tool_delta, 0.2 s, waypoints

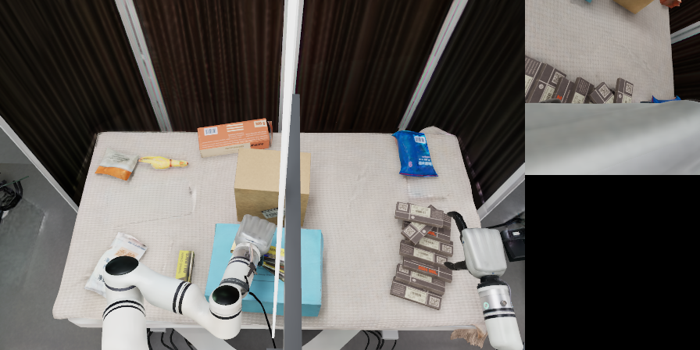R 431 999 385, -49 71 50, 2 -56 83, 106, tips -24 62 142, -31 155 142, -31 76 88, -43 78 70, -59 76 60. L -10 1047 374, 19 97 -11, 27 6 96, 40, tips -1 88 123, 17 120 148, 19 75 87, 34 77 76, 49 78 63. Camera 1200, -1 87 49, 100 1 0

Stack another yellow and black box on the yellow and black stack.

L526507484501500512477
